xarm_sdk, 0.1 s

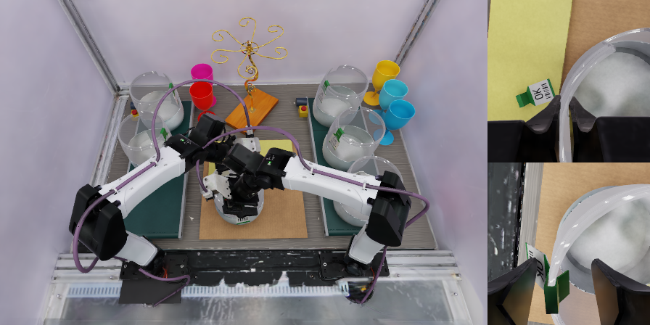R 140 42 153, -12 52 -85, 98 17 -3, 56. L 276 42 162, 22 -67 -71, -97 -16 -16, 7. Camera -169 8 955, 49 2 -87, -1 -100 -2
right.set_servo_cartesian([139.9, 41.9, 153.0, -177.7, -32.2, 98.7])
right.set_gripper_position(535)
left.set_servo_cartesian([275.5, 41.9, 161.8, -167.3, -43.7, -89.6])
left.set_gripper_position(70)

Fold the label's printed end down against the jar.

right.set_servo_cartesian([142.8, 38.0, 148.3, -178.0, -30.8, 98.3])
right.set_gripper_position(521)
left.set_servo_cartesian([276.3, 43.8, 160.6, -168.8, -43.6, -87.0])
left.set_gripper_position(0)
